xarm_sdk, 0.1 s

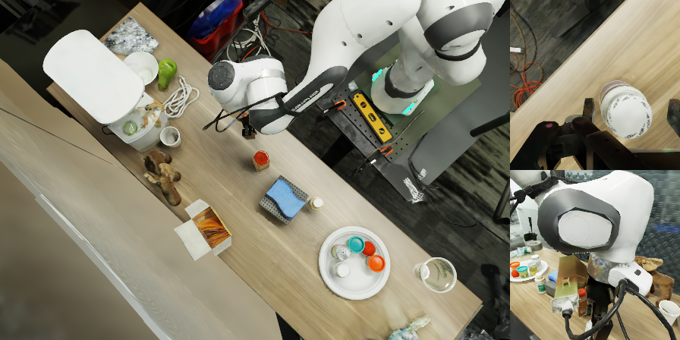R 458 -187 85, -17 13 -98, 59 81 0, 63. Camera 677 96 1165, -12 -15 -98, -78 62 0
arm.set_servo_cartesian([458.4, -187.3, 84.5, 179.9, -12.2, 143.8])
arm.set_gripper_position(644)

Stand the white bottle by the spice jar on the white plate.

arm.set_servo_cartesian([462.2, -190.3, 79.3, 180.0, -12.0, 144.0])
arm.set_gripper_position(648)
